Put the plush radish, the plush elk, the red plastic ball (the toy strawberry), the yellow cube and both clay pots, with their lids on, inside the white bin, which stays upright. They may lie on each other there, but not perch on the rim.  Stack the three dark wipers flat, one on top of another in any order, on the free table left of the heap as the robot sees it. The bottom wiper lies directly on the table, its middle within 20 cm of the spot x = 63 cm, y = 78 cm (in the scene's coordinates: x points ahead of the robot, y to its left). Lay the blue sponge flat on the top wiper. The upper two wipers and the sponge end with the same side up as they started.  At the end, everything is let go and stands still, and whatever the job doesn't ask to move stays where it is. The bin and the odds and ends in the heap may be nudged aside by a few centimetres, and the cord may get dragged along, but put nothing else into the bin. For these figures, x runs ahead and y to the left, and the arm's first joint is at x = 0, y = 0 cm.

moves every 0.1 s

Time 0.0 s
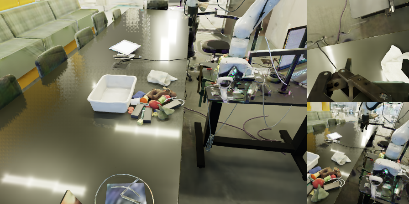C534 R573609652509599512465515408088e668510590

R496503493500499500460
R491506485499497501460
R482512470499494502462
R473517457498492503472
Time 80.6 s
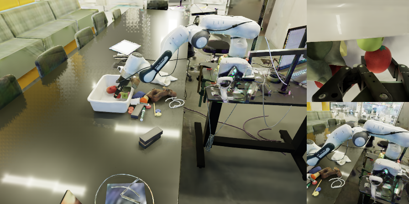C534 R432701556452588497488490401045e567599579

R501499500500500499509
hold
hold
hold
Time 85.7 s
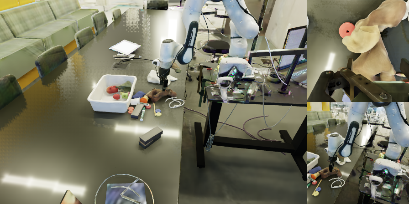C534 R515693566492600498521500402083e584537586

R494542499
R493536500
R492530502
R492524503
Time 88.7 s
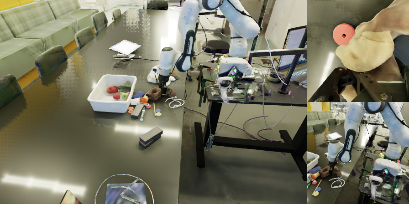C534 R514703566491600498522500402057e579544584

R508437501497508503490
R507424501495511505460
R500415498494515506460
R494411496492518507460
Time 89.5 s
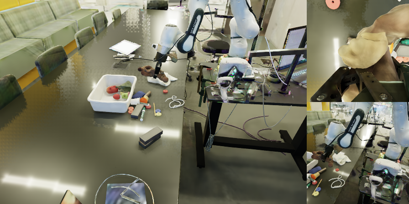C534 R500664562471595492491489401048e596525587

R416502472493517505490
R409510472493517505490
R406515472494517506490
R404516472494517506490
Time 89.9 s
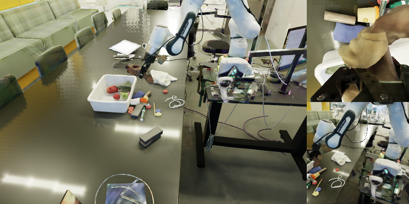C534 R480662554463592491477481405048e589532582

R403515472494517506490
R402514472494516506490
R405517473494516506490
R409522475494516506490
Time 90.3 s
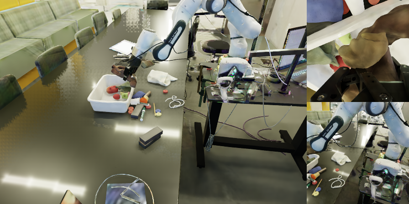C534 R455662546454589492463473411048e579547574

R425536480495512505490
R440548484497508503490
R459559490498505501490
R471564494
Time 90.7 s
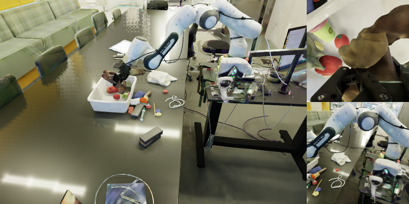C534 R438672541449586494455468417048e572568570

R480562497
R485559499
R489549501
R492542502
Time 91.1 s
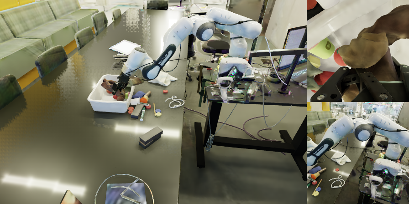C534 R436687539449586495454468417047e569583569

R493534504
R495530505
R495522506
R495516506
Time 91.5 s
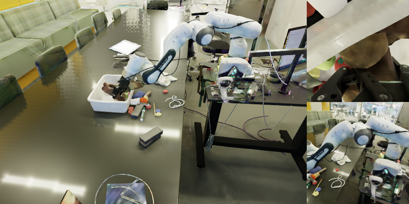C534 R436693539449586494455468417047e569590569

R495512507
R496510507
R497510507
R498511507
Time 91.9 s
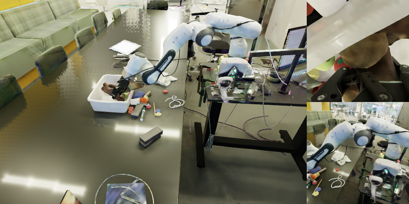C534 R435694539449586494454467417047e569591569

R498509506
R498506503
R498502500
R499499498
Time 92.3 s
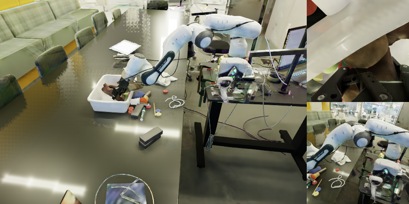C534 R434696541449586495453467418047e569594570

R500499497
R501499498
hold
hold
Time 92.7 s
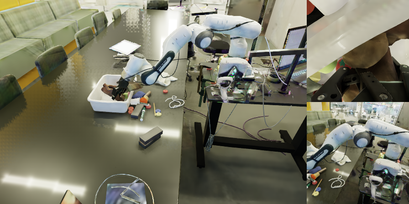C534 R434696540450586494454467418047e569595571

hold
hold
hold
hold
R501500500500500500525
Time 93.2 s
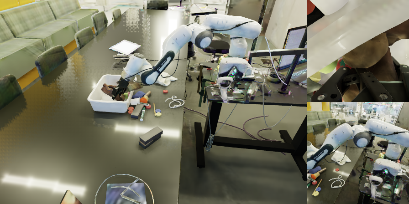C534 R434696540450586494454467418047e569595571

R501500500500500500526
R501500500500500500526
R501500500500500500518
R501500500500500500509
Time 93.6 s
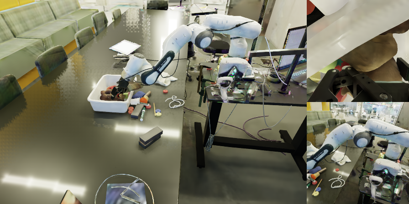C534 R434696540450586494454467418072e569595571

R501500500
R501500500
R501500501
R501499501
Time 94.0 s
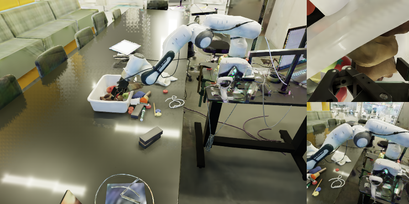C534 R434696540450586494454467418072e569595571

hold
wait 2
R502490500
R503482500
R507468500
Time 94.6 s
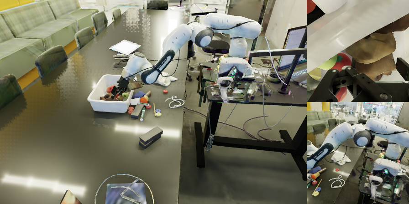C534 R434694541449586493454466418072e569591571

R510457500
R522446502
R534439503
R541454504505489497484
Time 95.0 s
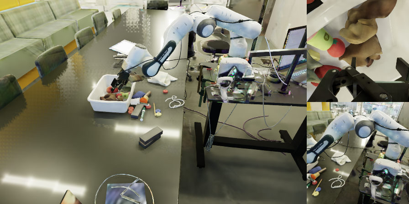C534 R437679540448585492455466417071e570576570

R544471506509478495484
R544487508512470494488
R541497512512466495500
R540502515513465496500
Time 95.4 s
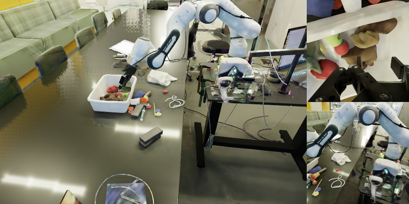C534 R448674540456589487480476405057e572560576

R540504515513464496500
R541505514513464496500
R541505513513464496500
R542506515513464495500
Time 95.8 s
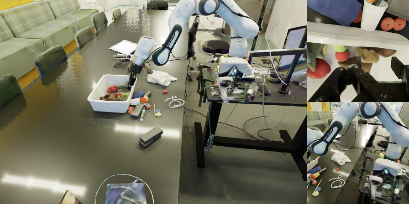C534 R460676542464592482518488402057e573554585

R541506516514464495500
R540506518514464495500
R539506519514465495500
R538506519514465495500
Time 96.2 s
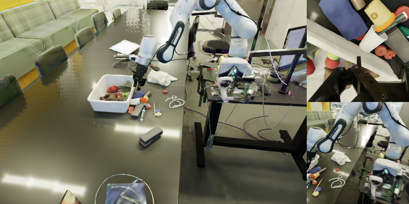C534 R473678544475595482554498416057e574549591

R536506520514465496500
R532506520514466496500
R527507519514467496500
R522508519512474497500
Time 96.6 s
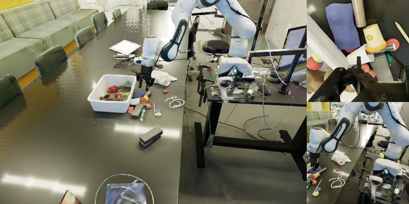C534 R484680545484598486581504441057e576546594

R518510518510479498500
R511513517507488498500
R505516516505495499500
R499512515504499500500
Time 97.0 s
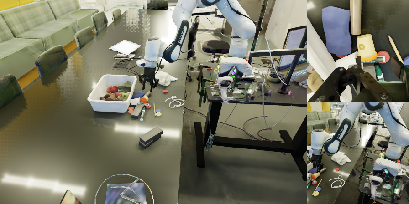C534 R490684546488599488589505455057e576546595

R494509514503501500500
R490506514503502501500
R489505514502502501500
R488505514502502501500
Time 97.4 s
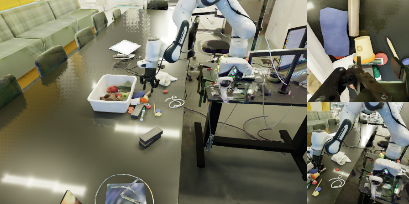C534 R491684546489599489589505456057e576546595

R488505514502502501500
R489505512502502501500
R490505507
R493504502
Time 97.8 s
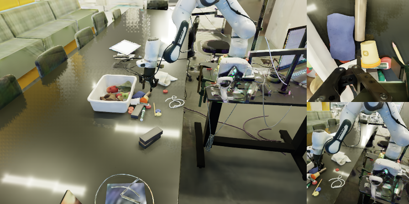C534 R489685550488599490589507455057e576546595

R496503499
R498501498
hold
R501499498
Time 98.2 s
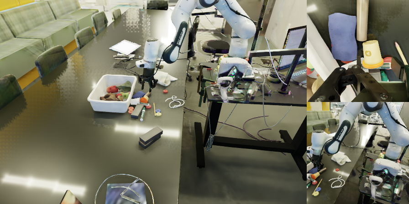C534 R487686550487599490589507454057e575548596

R501499498
R502499498
R502499499
hold
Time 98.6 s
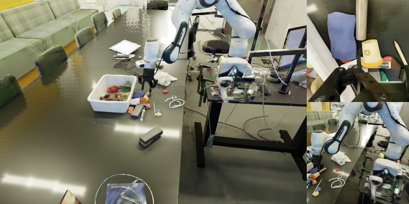C534 R488686549488599491589507454057e575548595

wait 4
R499505498
R498512495500498500500
R495524492
R493534490500496500500
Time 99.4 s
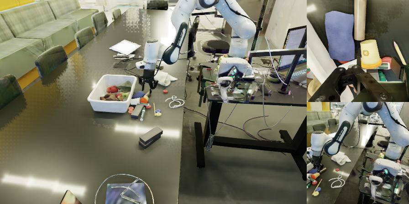C534 R488688548488599491589506455057e574550594

R490541491
R489544492
R488539494
R487533494
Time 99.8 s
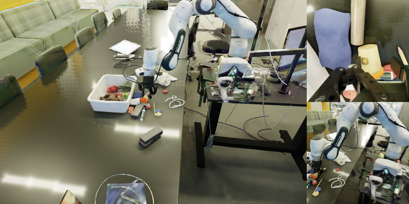C534 R488699547491599492590505457057e571557592

R487527494499499503500
R487524495499499503500
R491516496498499503500
R495509497498500503500
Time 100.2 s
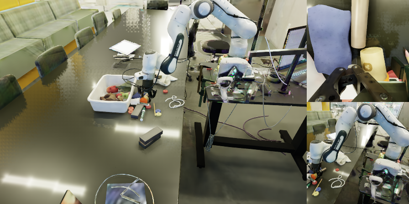C534 R487704546490599492590505457057e569562591

R496505498498500503500
R496503498499499503500
R497503498499499503500
R497503498
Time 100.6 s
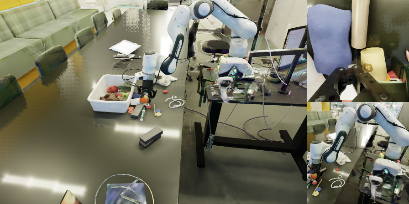C534 R487705546490599492590506457057e569563591

R497503498498500502460
R497503498498500502460
R498503499499500502460
R499503499499500501460
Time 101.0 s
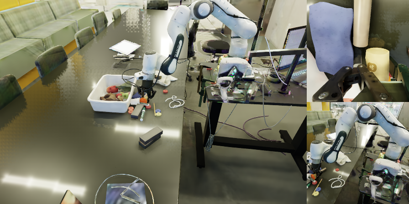C534 R486705546488599491590507457042e569563591

R501503499499500500460
R502503500500500500460
R502503500500500500460
R502503500
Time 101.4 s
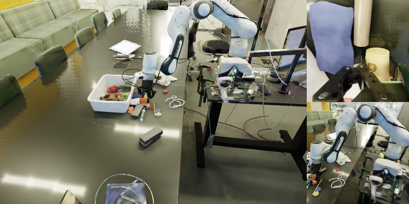C534 R485705546488599491590507457041e569563591

R502503500
R502503500
R502503500
R502503500
R502503500
R502503500
R502503500
R502503500
R502503500
R502503500
R502503500
R502503500
R502503500
R502503500
R502503500
R502503500
R505494502
R508486505
R510471506499505500490
R512456508499510500490
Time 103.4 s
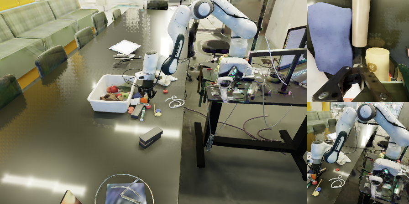C534 R486704546487599490589507455041e569561591

R509435508498520501490
R506418508498528502490
R497414512497535502490
R490416515497539503490
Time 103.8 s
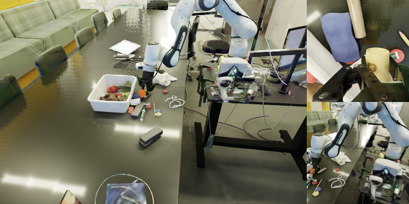C534 R484687547481598491573508433041e574550590

R478434520497541502490
R469451523497541501490
R456469528496542501490
R442481530496542501490
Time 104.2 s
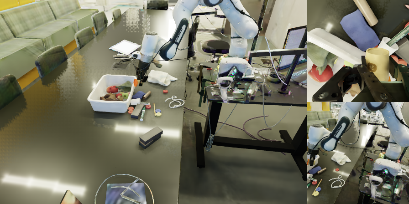C534 R473674555474597497539507408041e578544587

R434490529496542501490
R428496526495541501490
R435505518495536501490
R442511512496531501490
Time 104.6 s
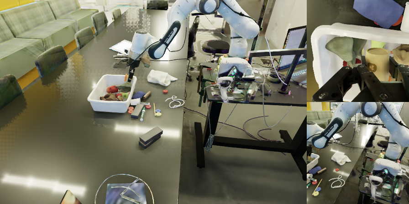C534 R457672564471596504504505400041e574551584

R453524506497520500490
R459533502497512499490
R467540498498506499490
R473543498498504498490
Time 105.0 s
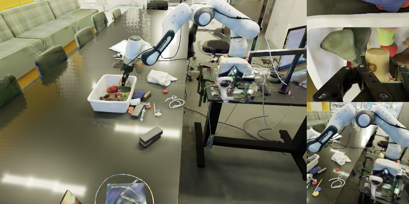C534 R446684566471595507488504401041e568569582

R480537497498503498490
R484529497498502498490
R487520497498502499490
R490514498498502499490
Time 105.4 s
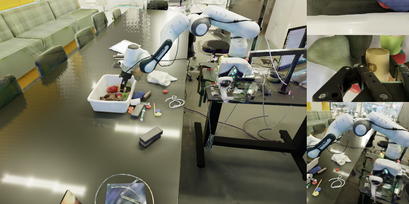C534 R443695566471595507488504401041e566581582

R492505498498502498490
R494499499498502498490
R496495499498502498490
R498494499498502497490
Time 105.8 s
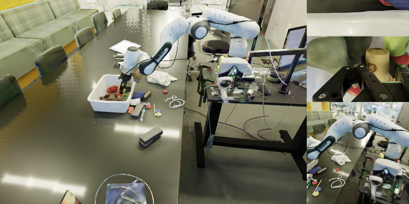C534 R442698565470595507488504401041e566586582

R499493499498502497490
R499493499498502497490
R499494499498501498490
R500497500
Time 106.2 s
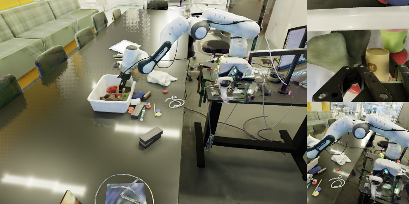C534 R441696565471596507486503401041e566586582

hold
hold
hold
hold
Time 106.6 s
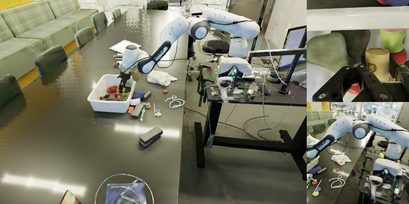C534 R441696565472596506486502401041e566586582

hold
hold
hold
hold
hold
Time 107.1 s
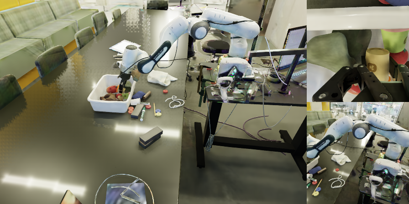C534 R441696565472596506487503401041e566586582

hold
hold
hold
hold
